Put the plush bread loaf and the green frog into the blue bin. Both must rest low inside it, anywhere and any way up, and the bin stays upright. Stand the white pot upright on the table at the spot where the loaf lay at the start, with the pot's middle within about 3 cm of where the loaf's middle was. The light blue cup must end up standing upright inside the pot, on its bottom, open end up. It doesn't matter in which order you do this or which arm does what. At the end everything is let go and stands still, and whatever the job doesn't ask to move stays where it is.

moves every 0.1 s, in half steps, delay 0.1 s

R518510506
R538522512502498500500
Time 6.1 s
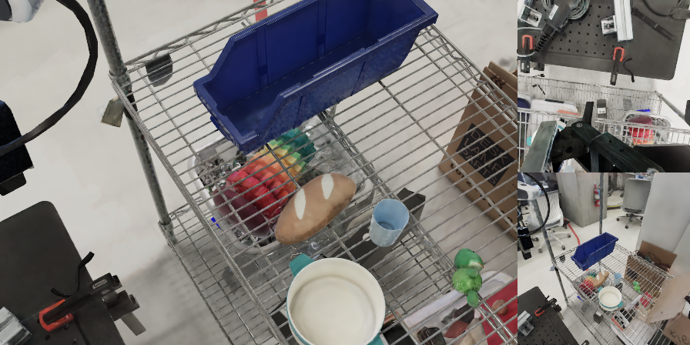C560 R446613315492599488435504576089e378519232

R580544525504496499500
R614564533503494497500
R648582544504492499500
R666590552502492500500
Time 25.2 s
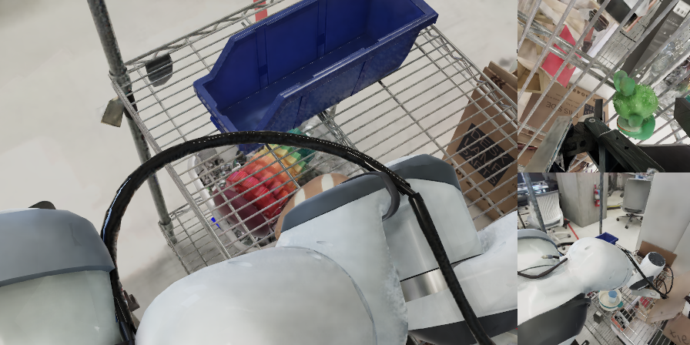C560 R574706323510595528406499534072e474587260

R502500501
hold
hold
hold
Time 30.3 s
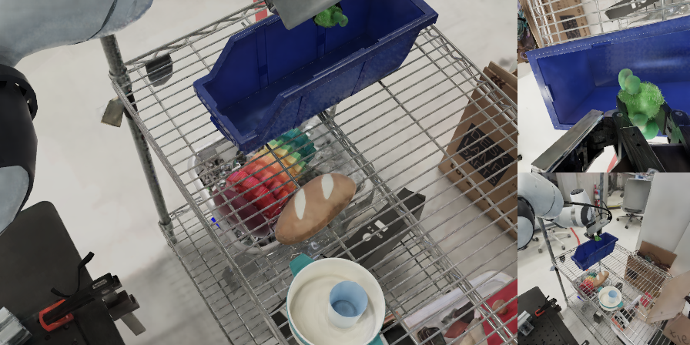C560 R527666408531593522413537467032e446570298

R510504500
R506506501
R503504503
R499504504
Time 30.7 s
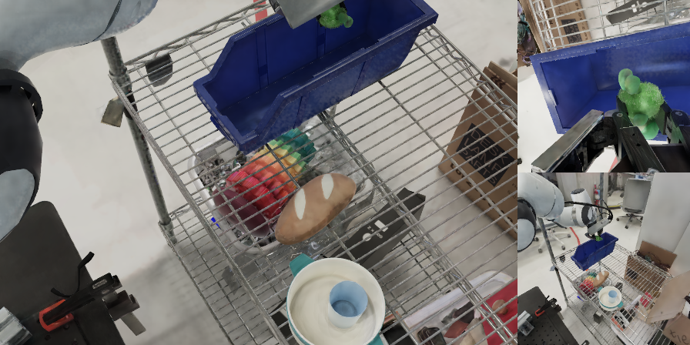C560 R529666408532593520413537467032e446572299

R497502503
hold
hold
hold
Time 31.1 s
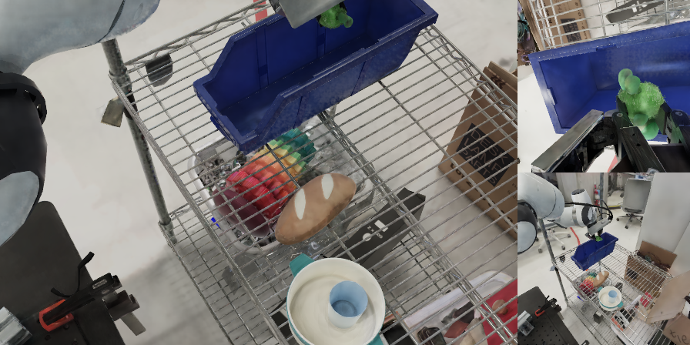C560 R529667408532593520414537466032e446573299

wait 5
R498522499
R496546499500496500490
R496586499
R496620501
R501640506
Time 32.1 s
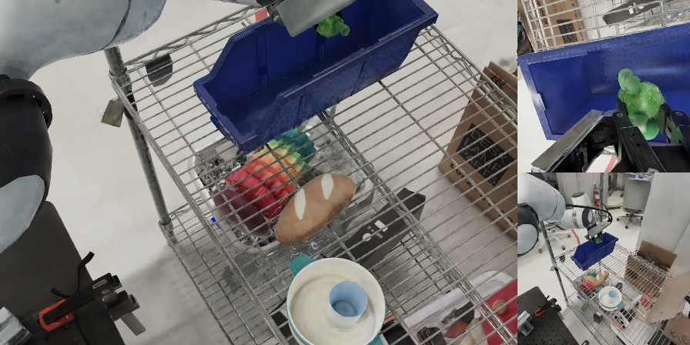C560 R528672407530593519414535464032e447576300

R506646509
R513624511505500495490
R513600513507502494490
R512572516506502492490
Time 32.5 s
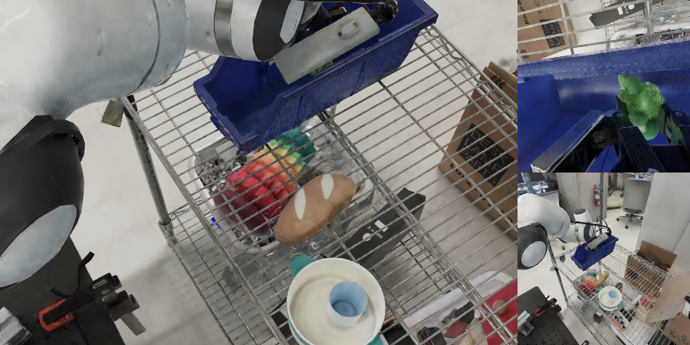C560 R526693405528594518413533463032e449587301

R509552514506502492490
R508530515504502493490
R508514515504502493490
R509502514504502493490
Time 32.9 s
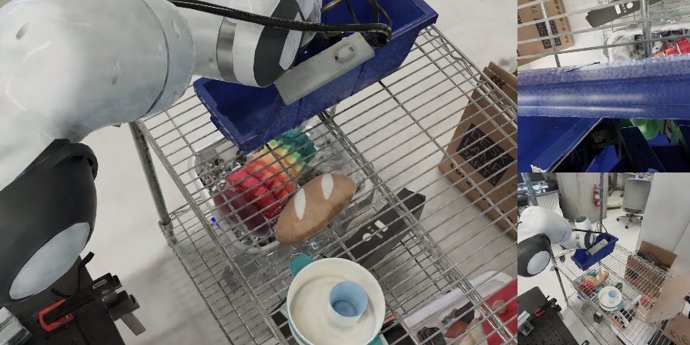C560 R526702405528594519414534463032e449593302

R509498514505504495490
R509500512505504495490
R507502511505504495490
R504504509503502495490
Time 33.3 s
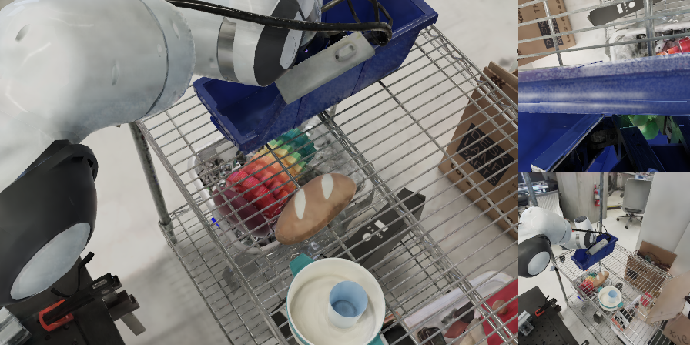C560 R527701406529594519414534463032e449594302

R502504508
R501502506
hold
hold
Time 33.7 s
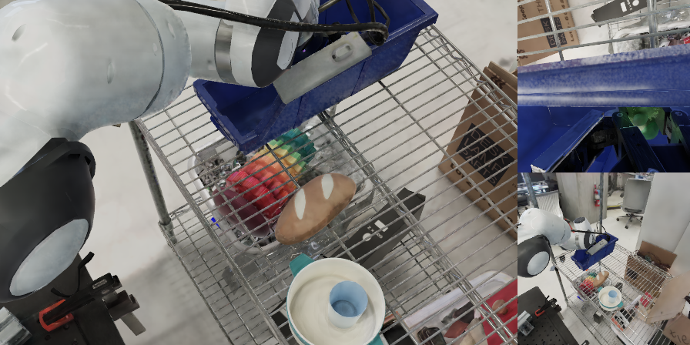C560 R527702407531593520414537464032e448595303

hold
hold
hold
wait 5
R499500496500500502526
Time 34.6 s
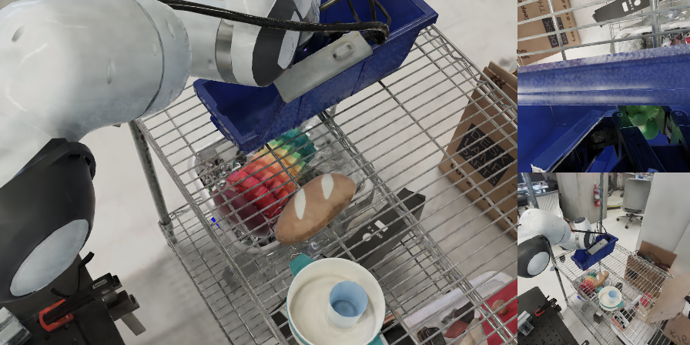C560 R528702407532593520414537464032e448596303

R499500496500500502526
R499500496500500502526
R498500499500500502519
R496500499500500502510
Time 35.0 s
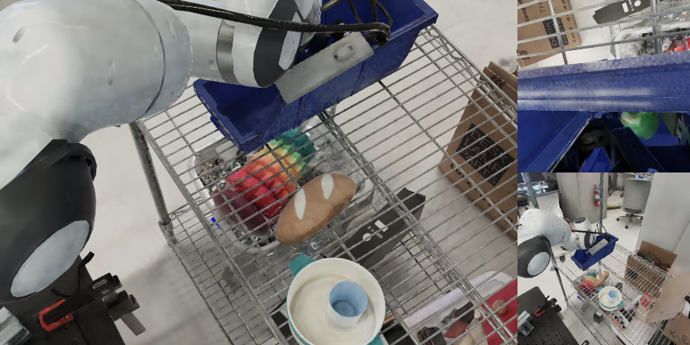C560 R528702407532593520414537464053e448596303

R494500501
R494500501
R496500499
hold
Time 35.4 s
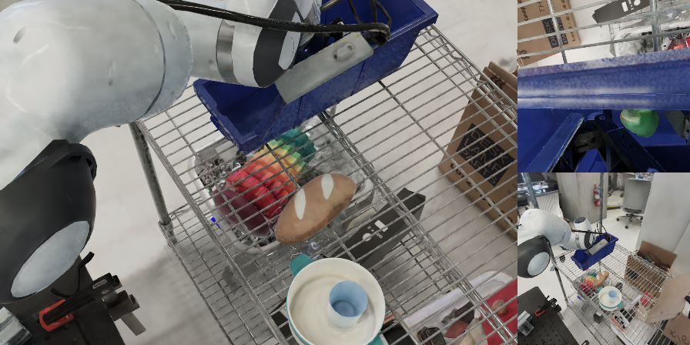C560 R528702407531593520414537465058e448596303

hold
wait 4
R498476500
R500454500
R500406498
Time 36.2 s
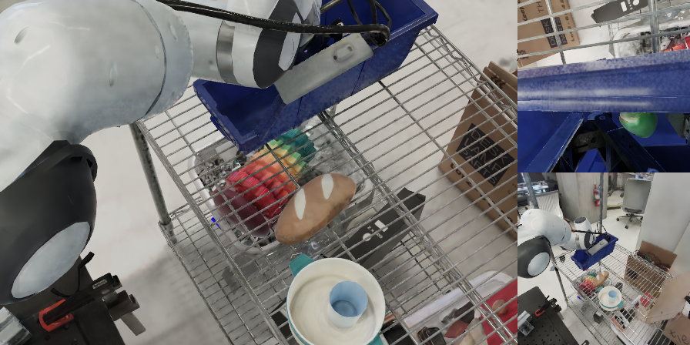C560 R528701407531593521414537465058e448595303

R497364495497502503500
R491330471495506505500
R484312448494510508500
R471328402496522511500
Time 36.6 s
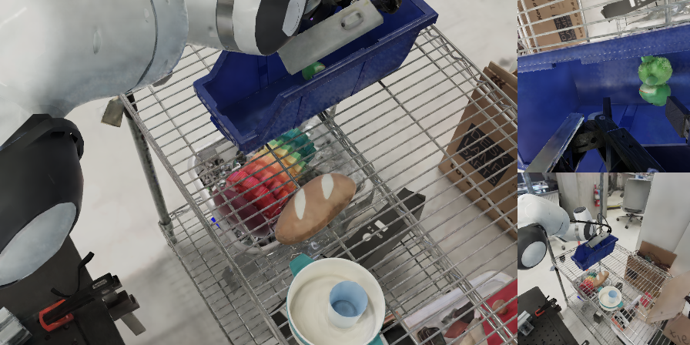C560 R529684409532592522414538467058e448584301

R462350361499532515500
R451404316502546518500
R443444289505554519500
R439490280511566520500
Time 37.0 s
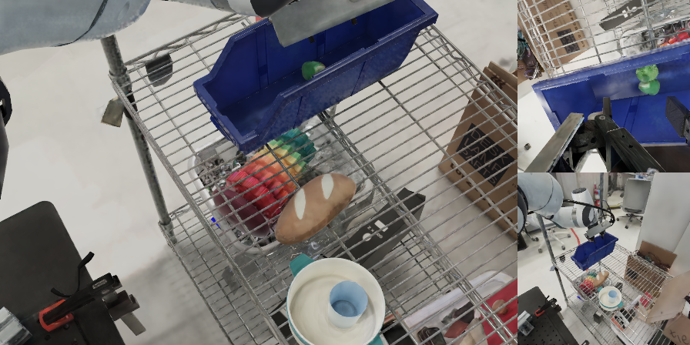C560 R528663398530593520409534478058e446562293

R438522278515576519500
R441554290519588518512
R444574304521596520512
R449584335523596517519
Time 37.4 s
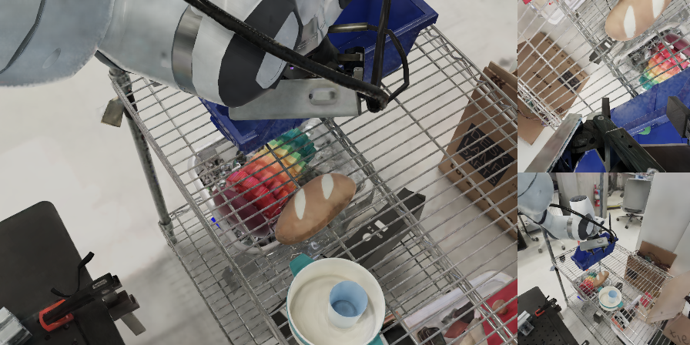C560 R522667365526595516405523518065e441544280

R458586364522594515510
R470566408519576512512
R481544443514558507500
R493518477509536504500
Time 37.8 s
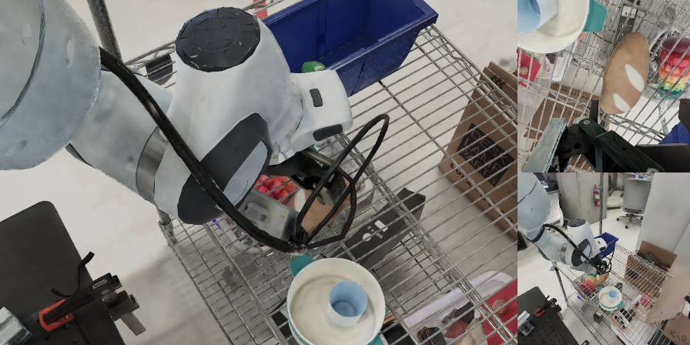C560 R516680345524596514418513556079e440541278

R503502495506520501500
R508496506504512499500
R510494508503508497500
R508494508501506498500
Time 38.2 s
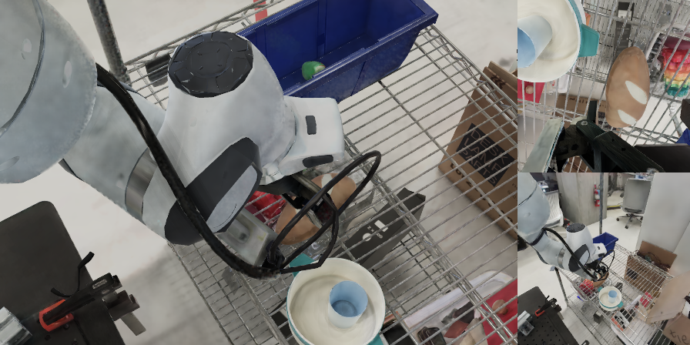C560 R514683341524596514426508567083e439541278

R508494506
R508496506
R508496506
R507496504
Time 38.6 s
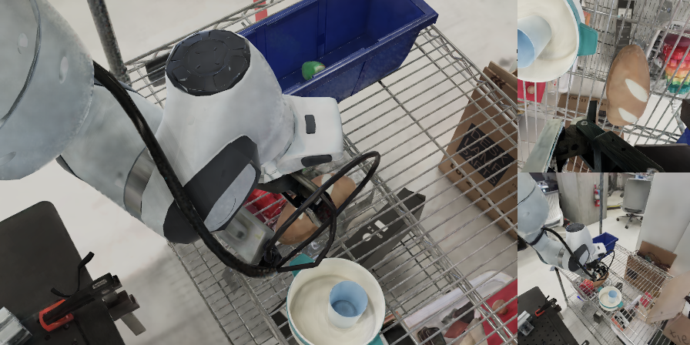C560 R514683341525596514428508569083e439541279

R507498503
R504498501
hold
hold
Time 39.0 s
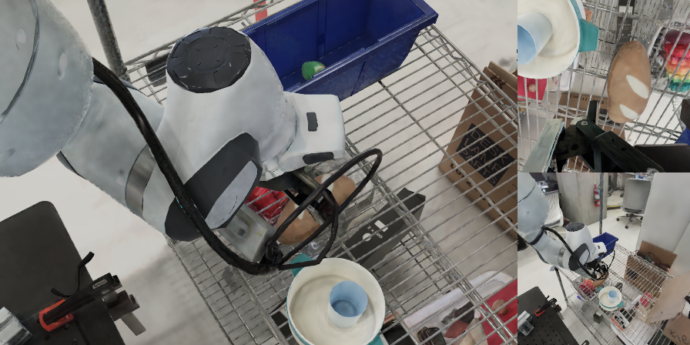C560 R515682342525596514428509569083e439541279

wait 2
R500522502501498496500
R503542503504498491500
R505572505509498486500
R503600505510498481500
R500610502512498479500
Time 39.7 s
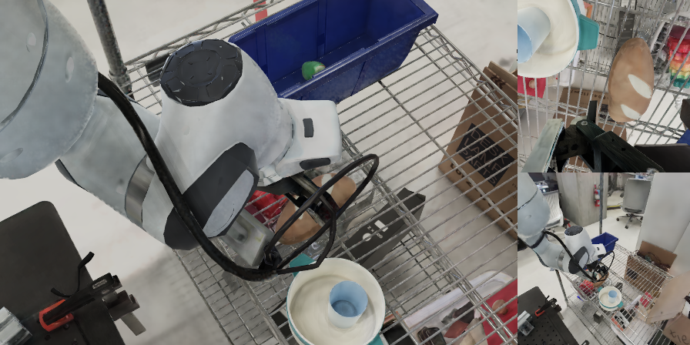C560 R516686342530594517429510569083e439544283

R500608500512498479500
R493588497509498484500
R490568492506498488500
R495540495503500493500
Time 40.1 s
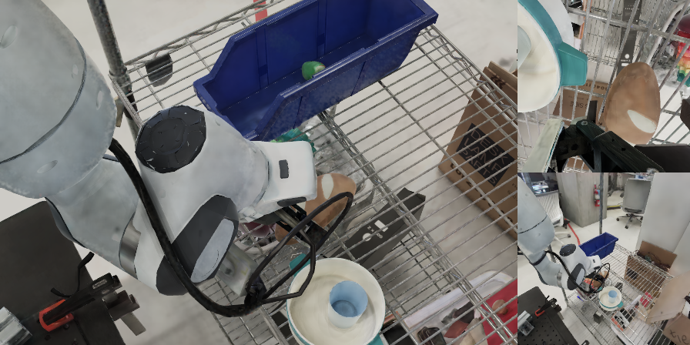C560 R515700342538590521429513569083e440555293

R501518498
R504506501
R505502503
R504502501
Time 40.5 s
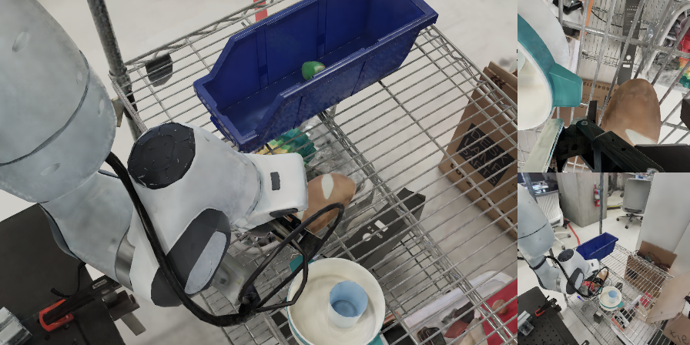C560 R515703341539590521430514569083e439558297

R500504502
R500506502
R500506500
R500506500
